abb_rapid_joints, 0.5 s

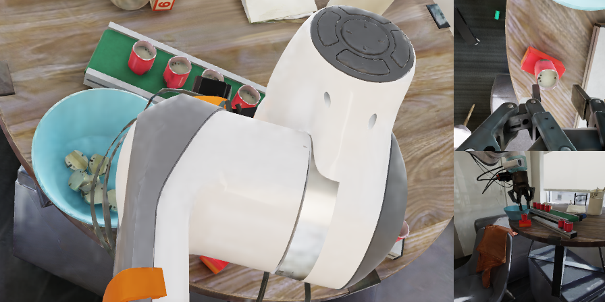R joints 3 -2 -27 -113 -10 114 94, 502 -260 97, -1 -12 -99, 92 -39 4, 41. Camera 298 0 711, 40 -34 -85, -14 -94 31
MoveAbsJ [2.8,-2.1,-26.7,-112.5,-9.6,113.6,93.9], vmax, fine, tool0;
g_MoveTo 41.4;

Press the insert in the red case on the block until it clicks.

MoveAbsJ [1.0,3.4,-28.1,-106.4,-0.5,110.4,86.5], vmax, fine, tool0;
g_MoveTo 41.0;
